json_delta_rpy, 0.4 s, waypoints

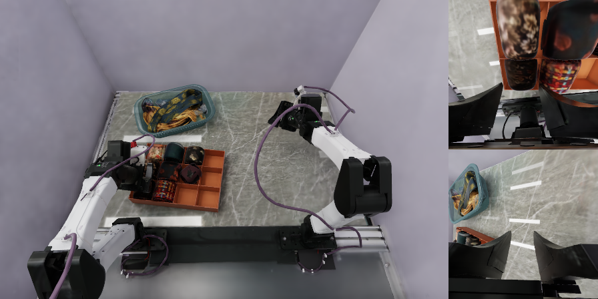R 431 -218 156, 75 33 -58, 7 -90 -43, 46. L 175 310 93, 34 -3 -94, -12 -99 -1, 73. Camera -119 10 858, 51 -2 -86, -1 -100 2

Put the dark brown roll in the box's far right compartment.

{"right": {"position": {"x": -0.1, "y": 0.0, "z": -0.2}, "rotation": {"roll": 0.0, "pitch": 0.1, "yaw": 0.0}, "grip": 0.55}, "left": {"position": {"x": 4.0, "y": -1.7, "z": -18.6}, "rotation": {"roll": -1.2, "pitch": -0.4, "yaw": 0.2}, "grip": 0.89}}
